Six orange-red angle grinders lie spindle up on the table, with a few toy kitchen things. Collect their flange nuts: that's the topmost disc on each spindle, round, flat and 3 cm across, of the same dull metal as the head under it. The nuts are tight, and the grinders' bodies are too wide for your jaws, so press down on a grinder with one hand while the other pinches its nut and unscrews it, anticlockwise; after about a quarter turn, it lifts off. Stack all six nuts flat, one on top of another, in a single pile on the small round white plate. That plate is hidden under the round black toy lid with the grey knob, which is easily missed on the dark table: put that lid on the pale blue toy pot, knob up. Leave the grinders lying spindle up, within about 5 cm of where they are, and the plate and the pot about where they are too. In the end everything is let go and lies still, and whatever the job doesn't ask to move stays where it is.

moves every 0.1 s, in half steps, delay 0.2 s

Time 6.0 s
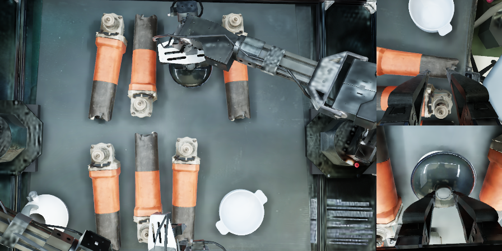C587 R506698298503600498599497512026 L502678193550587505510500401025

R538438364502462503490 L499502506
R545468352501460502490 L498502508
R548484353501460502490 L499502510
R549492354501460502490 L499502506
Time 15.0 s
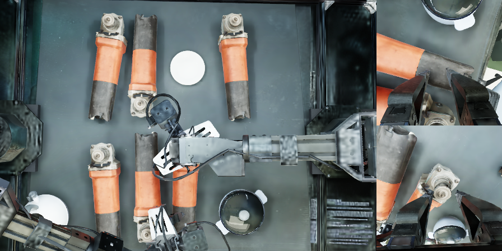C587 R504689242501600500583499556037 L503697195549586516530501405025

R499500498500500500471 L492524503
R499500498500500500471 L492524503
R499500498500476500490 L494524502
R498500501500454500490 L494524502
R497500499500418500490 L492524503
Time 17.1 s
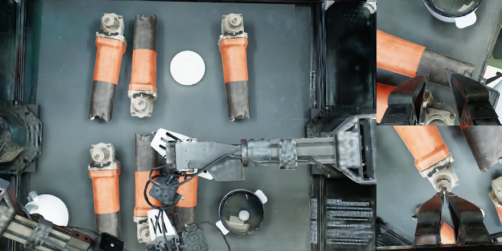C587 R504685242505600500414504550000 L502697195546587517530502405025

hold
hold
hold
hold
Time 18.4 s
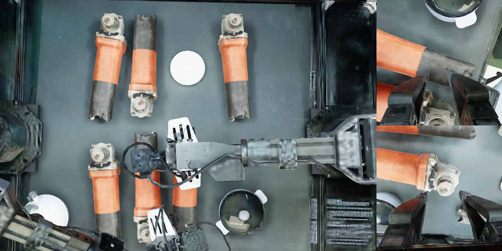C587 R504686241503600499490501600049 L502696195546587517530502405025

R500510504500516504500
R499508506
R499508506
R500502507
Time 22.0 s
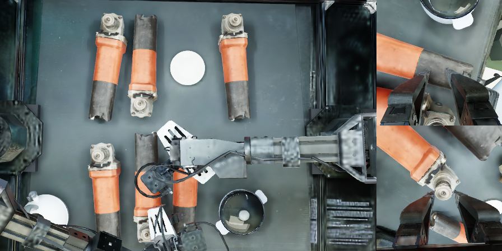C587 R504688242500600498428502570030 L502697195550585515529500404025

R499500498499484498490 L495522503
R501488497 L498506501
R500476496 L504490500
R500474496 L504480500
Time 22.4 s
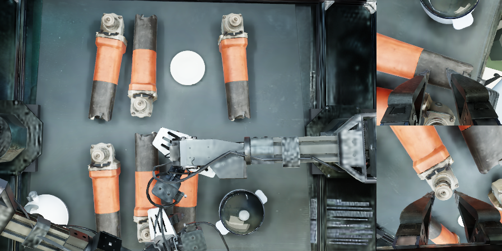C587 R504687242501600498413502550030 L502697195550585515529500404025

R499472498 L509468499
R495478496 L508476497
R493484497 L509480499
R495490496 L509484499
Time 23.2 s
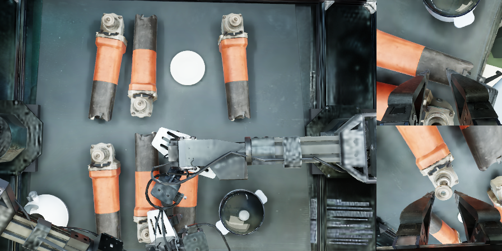C587 R505684242503600498413504549030 L502696195546587516529502404025

R498496497 L507490500
R499496498 L504490502
L502496503
hold
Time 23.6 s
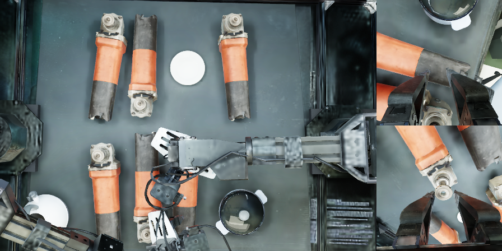C587 R504683242502600498413503549030 L502694194547587515529501404025

hold
hold
hold
hold
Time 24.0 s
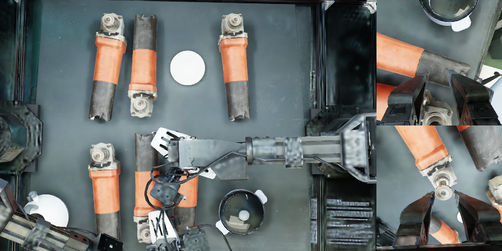C587 R504683242502600498413503549030 L503694194547587515529501404025

R500494512502506499490
R501488521502512499490
R501500557500536500490
R500516593500556500490
R500528619500574500490
R507540626501584497490
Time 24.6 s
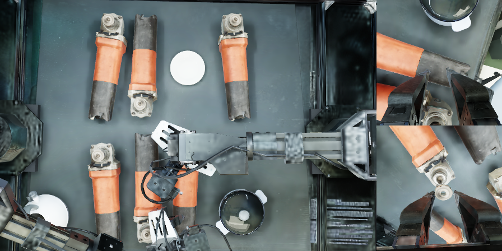C587 R504682247501600498420502560030 L503694195547587515529501404025

R509552621501588494490
R511558614500588493490
R509558613501588494490
R507556614500588496490
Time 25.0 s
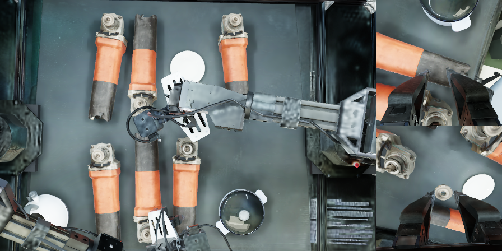C587 R503685268499600499462501592030 L503694195547587515529501404025

R502562618501588497490
R501568620501588497490
R503580598501574497490
R504588573501562497490
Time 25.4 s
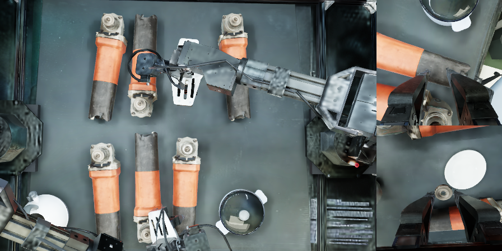C587 R504694288500600499518501598030 L503694195547587515529501404025

R502578539501538497490
R500566514502518499490
R500548504
R507542500
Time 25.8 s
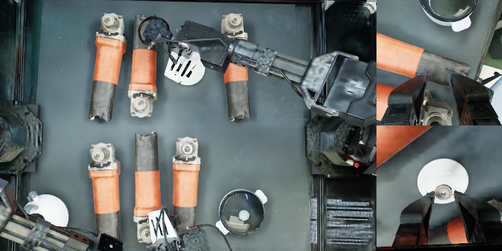C587 R504705299500600500550500587030 L503694195547587515529501404025

R511532498
R512526497498500494490
R511522495498500494490
R511522495498500494490
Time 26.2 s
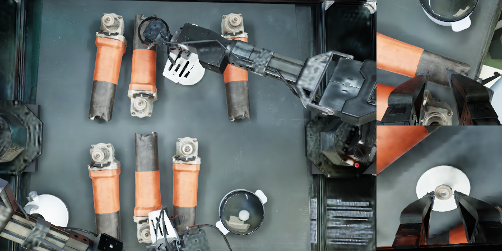C587 R503709300498600501552500586030 L503694195547587515529501404025

R511520498
R511520495
R511514498
R506508498
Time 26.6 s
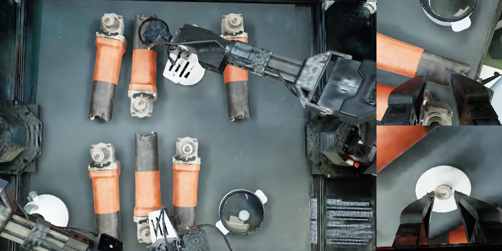C587 R503710300499600501552500586030 L503694195547587515529501404025

R503504501
R502504499
hold
hold
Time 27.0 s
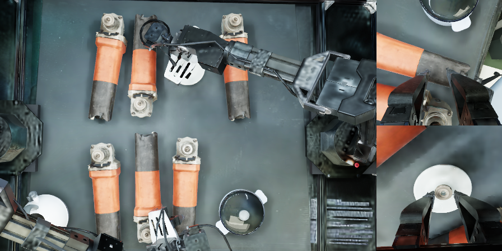C587 R504711300501600500552499586030 L503694195547587515529501404025

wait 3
R500498500500500500514
R498498501500500500514
R498498501500500500511
hold
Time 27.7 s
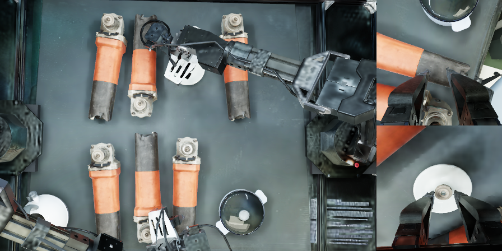C587 R505711300501600500552499586035 L503694195547587515529501404025

hold
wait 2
R498480501501504502500 L501480502
R498460501501510502500 L501460502500498500500
R504418509501536502513 L516444532499496498500
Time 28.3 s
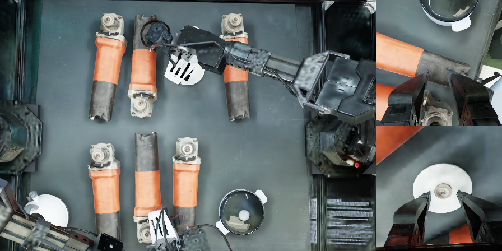C587 R505712299502600500552499585041 L503694195547587516529501404025

R509382518500560504513 L529438564499494498500
R531372537502578506507 L549458606498490497500
R550382556503588505500 L558478631498488497500
R568404573503594505500 L563494642498486497500
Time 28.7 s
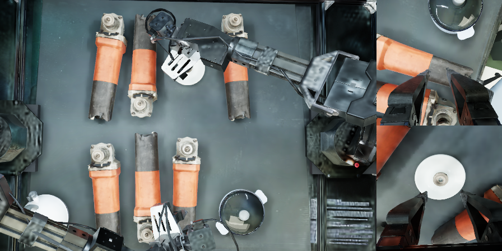C587 R507701300504600499572498569053 L505687202546587517531502405025

R576420574503594505500 L562500641499488498500
R586438578502594503500 L565506639499488498500
R596452579499594503500 L563518635498488501500
R593478574499582503500 L563520635498488501500
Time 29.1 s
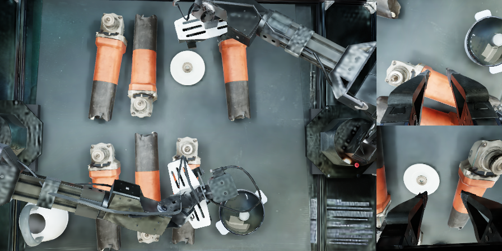C587 R517686311502600499599498517053 L516685227546586521539501408025

R585498566501570502500 L564520637498488501500
R554520539501544502500 L564520637499490498500
R527534516501524502500 L563522638497490499500
R508530502501508502500 L556524623498490501500
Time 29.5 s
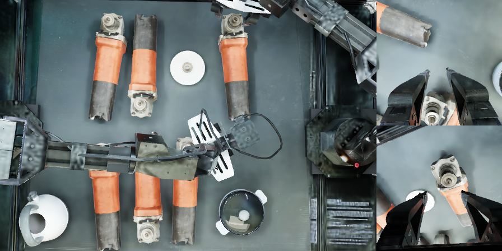C587 R532684324501600499595499467053 L528687253544586524545501411025

R506524498 L551522612498490501500
R506514498 L538526573
R506508498 L526528540
R506504498 L516528514
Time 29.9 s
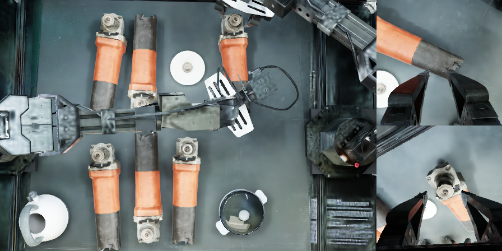C587 R533688325500600500592500461053 L537691276542587526551501414025

R506504498 L511522495
R504504500 L508514490
R504502500 L505510490
L505506490
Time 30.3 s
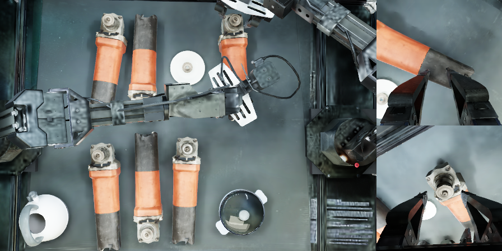C587 R534689325500600500592500461053 L539694280542587526552501415025

L505506490
L503506491
L503506491
L503502491
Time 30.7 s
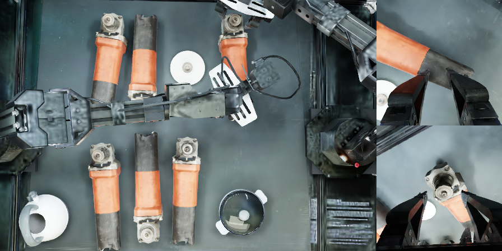C587 R534689325500600499592500461053 L539695280542587526552501415025

L501502494
L501500494
L502500496
L501502494
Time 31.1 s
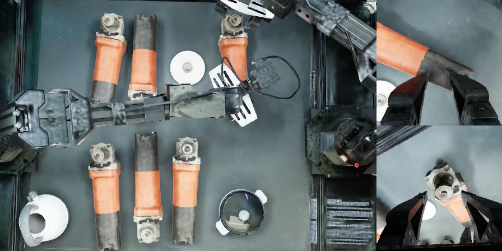C587 R534689325500600499592500461053 L539695280542587526552500414025

L502498496
hold
hold
hold
hold
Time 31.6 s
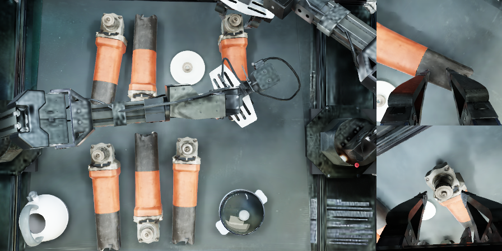C587 R534689325500600499592500461053 L540695279542587526551500414025

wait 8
R500502500499500498490 L501514497
R502504499499500498490 L501526497
R500502500500500500486 L498530497
R500502500500500500490 L490534499
R500504500500500500460 L492526498
